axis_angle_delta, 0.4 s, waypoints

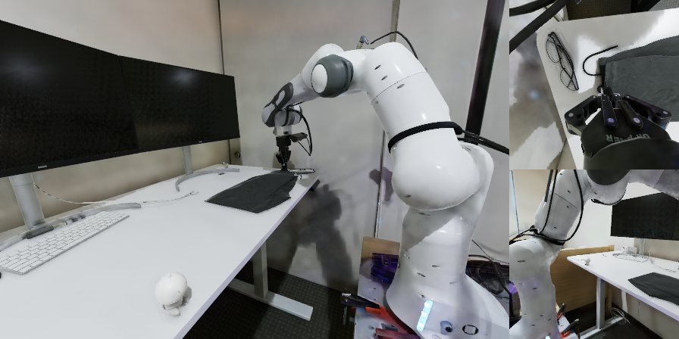R 516 -466 48, -2 -1 -100, 9 100 -1, 8. Camera 133 525 300, 48 -84 -24, -87 -48 -4

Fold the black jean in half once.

position: 1.6 0.6 -1.4; rotation: 0.54 -0.77 -0.33 1.5; gripper: 0.0
